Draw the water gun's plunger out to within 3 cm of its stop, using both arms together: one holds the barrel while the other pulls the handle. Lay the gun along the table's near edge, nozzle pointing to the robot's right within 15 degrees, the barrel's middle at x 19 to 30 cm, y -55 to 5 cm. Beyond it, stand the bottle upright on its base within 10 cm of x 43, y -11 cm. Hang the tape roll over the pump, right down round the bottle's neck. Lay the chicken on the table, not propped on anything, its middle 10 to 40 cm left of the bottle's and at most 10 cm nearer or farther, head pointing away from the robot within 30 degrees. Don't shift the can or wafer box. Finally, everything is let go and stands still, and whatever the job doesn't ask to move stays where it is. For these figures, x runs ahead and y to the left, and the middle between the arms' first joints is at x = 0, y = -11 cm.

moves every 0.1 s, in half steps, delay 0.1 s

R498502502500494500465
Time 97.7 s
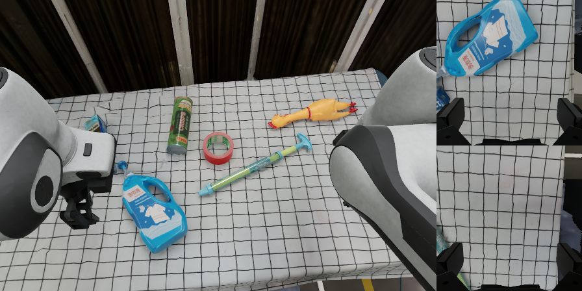C561 R563643306500600499509499400085e571555189 L439640298501600501507501400085e446556179

R497506506500488500465
R493512511500480498468
R493514513500476498477
R493512513500478500486
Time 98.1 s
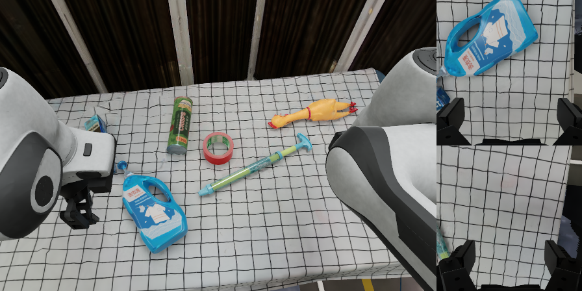C561 R562644307501600499520499402059e572554191 L439640298501600501507501400085e446556179

R497508510500480500495
R497508510500480498500
R493510511500480498500
R493510511500482500500
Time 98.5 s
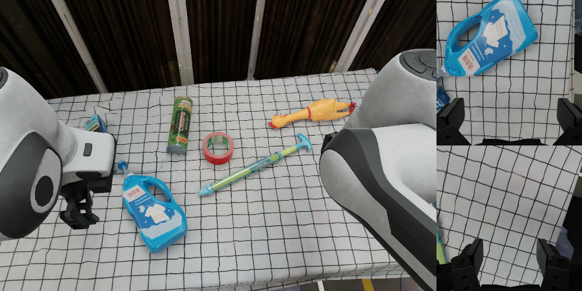C561 R561646309501600499535499406050e573553193 L439640298501600501507501400085e446556179

R499506508500492500500
R502500504
hold
hold
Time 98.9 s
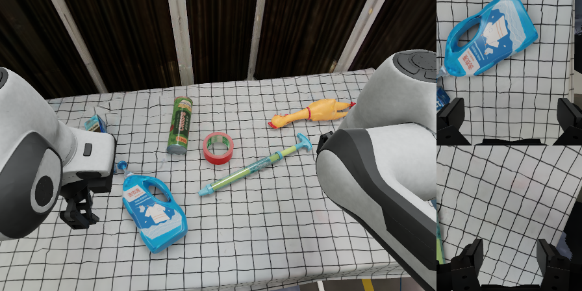C561 R560647310501600499540499408050e574553195 L439640298501600501507501400085e446556179

R495508508500484498500
R491516515500466498500
R486522521500462498500
R490520521500462498500
R490516521500462498500
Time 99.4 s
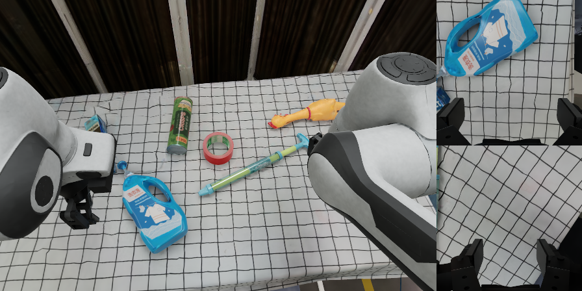C561 R558650313503600500560498420050e575551199 L439640298501600501507501400085e446556179

R490516519500464498500
R490520521498464498500
R488518521498462498500
R488518521500462498500
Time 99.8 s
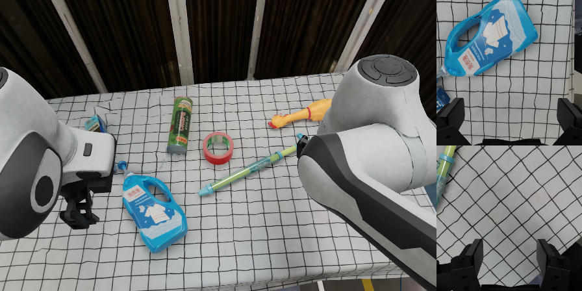C561 R556654316505600501580497440050e576550205 L439640298501600501507501400085e446556179

R490518519500462498500
R490518517498462498500
R490518519498462498500
R488518523498464498500
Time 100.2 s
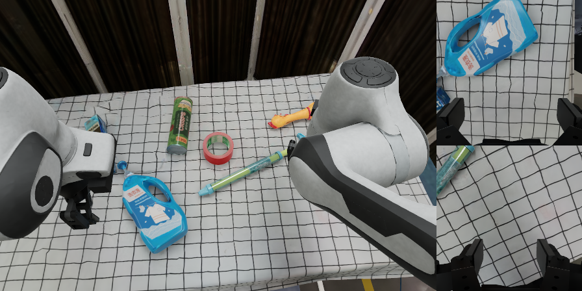C561 R553657320506600502594495466050e576549211 L439640298501600501507501400085e446556179

R490520521498464496500
R490520521498462496500
R488518521500462498500
R490518519498462498500
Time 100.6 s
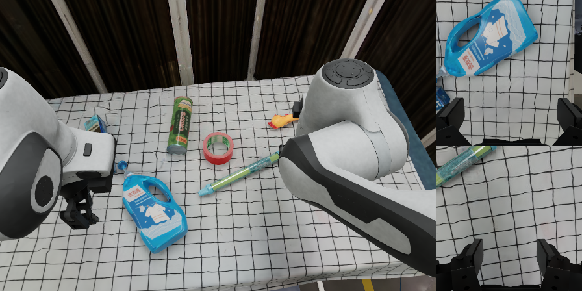C561 R551661324508600503599492493050e574548218 L439640298501600501507501400085e446556179

R490518519498462496500
R490520521498464496500
R488518521498464498500
R490518519496462498500
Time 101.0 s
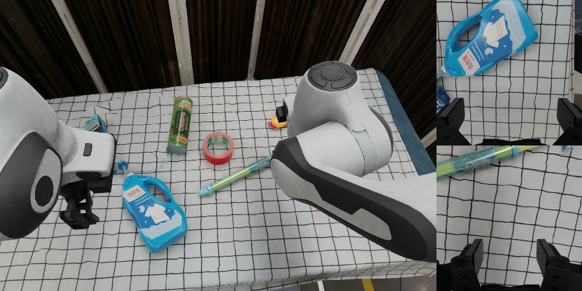C561 R548665327509599504597490521050e573548223 L439640298501600501507501400085e446556179

R490518521496462496500
R490520521498464496500
R488520521498464496500
R490518519496462498500
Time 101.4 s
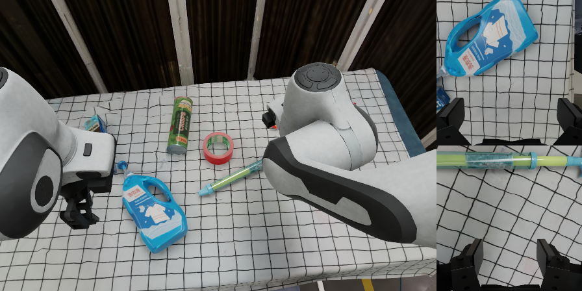C561 R546669331511599505587488548050e570548229 L439640298501600501507501400085e446556179

R490518519496462496500
R490518521496464496500
R488520519496464496500
R488518521496462496500
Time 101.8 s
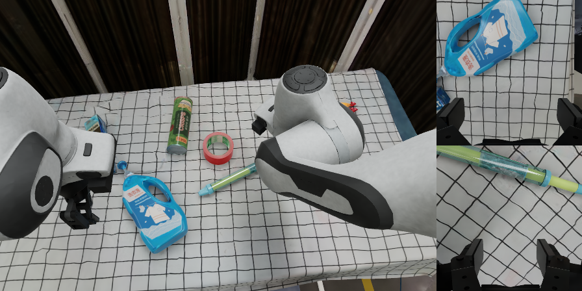C561 R543672334513599505570487571050e568548235 L439640298501600501507501400085e446556179

R490518521496462496500
R490518521496464496500
R490520521496464496500
R490520521496462496500
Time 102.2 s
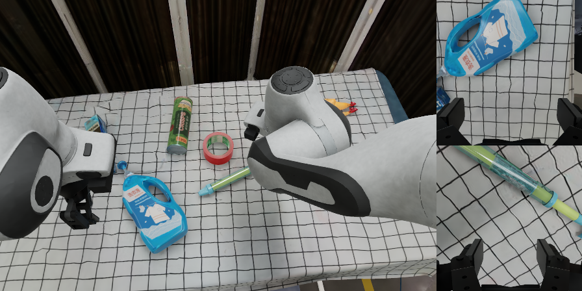C561 R541676338514599506547488588050e564549240 L439640298501600501507501400085e446556179

R490520519496462496500
R488518521496464496500
R488518521494464495500
R488518521494462495500
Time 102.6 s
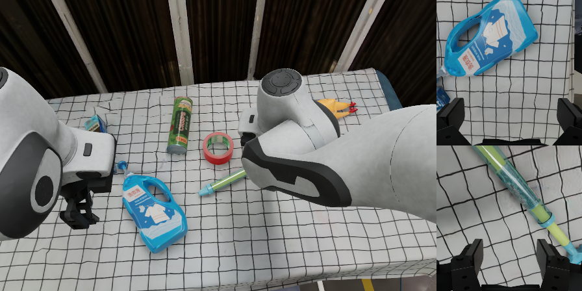C561 R539680341516599507520490597050e561551245 L439640298501600501507501400085e446556179

R488518521494462495500
R488518519494464495500
R490520519494464495500
R490520521496464496500
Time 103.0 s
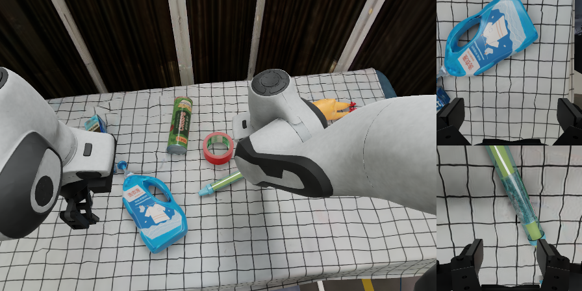C561 R536683345517598508492494599050e558553250 L439640298501600501507501400085e446556179

R492516519496470496500
R495512514496478496500
R495508512496482498500
R495508510498482498500
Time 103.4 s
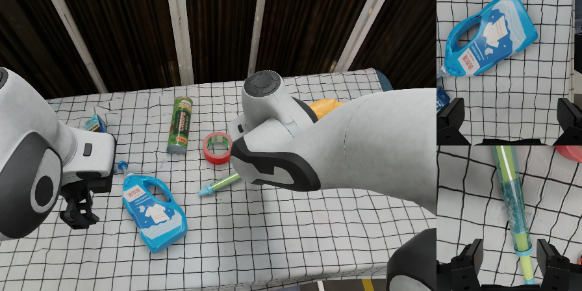C561 R534686348518598508471497596050e556554254 L439640298501600501507501400085e446556179

R495510512498482498500
R495510510498484498500
R497510510498486498500
R497508510498488498500
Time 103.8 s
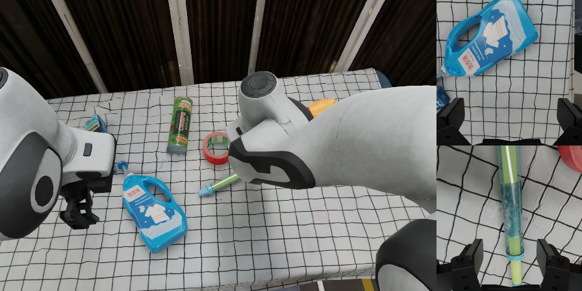C561 R533688349518598509459499591050e555555256 L439640298501600501507501400085e446556179

R499506506498494498500
R500502504
hold
hold
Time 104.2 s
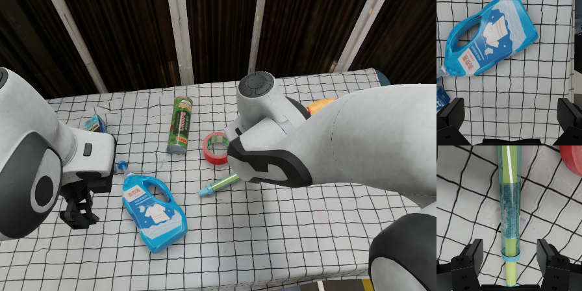C561 R533689350519598509456500590050e554556258 L439640298501600501507501400085e446556179

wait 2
R500522500
R498546500
R496568502
R498564504
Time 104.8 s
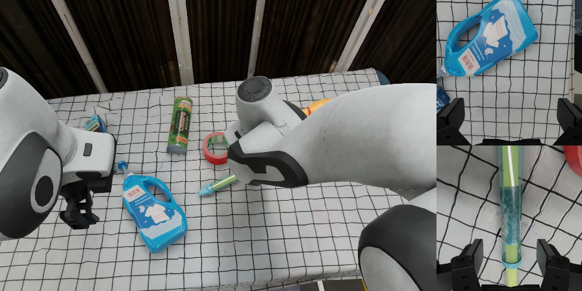C561 R533694350519598509456501590050e553558260 L439640298501600501507501400085e446556179

R498546504
R500532504
R498528502500498500500
R500526504
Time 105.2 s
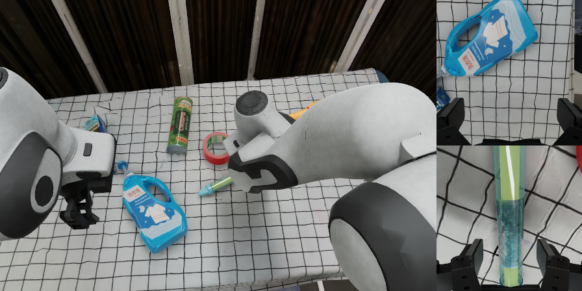C561 R532704350519598509456501590050e550562266 L439640298501600501507501400085e446556179

R500522504
R502518504
R502516502
R502516502
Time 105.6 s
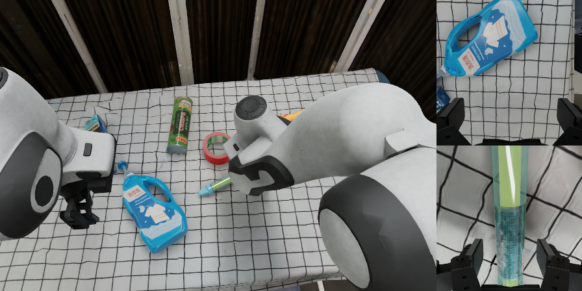C561 R532708350519598509455501589050e548564269 L439640298501600501507501400085e446556179

R502516504
R500514504
R500506504
hold
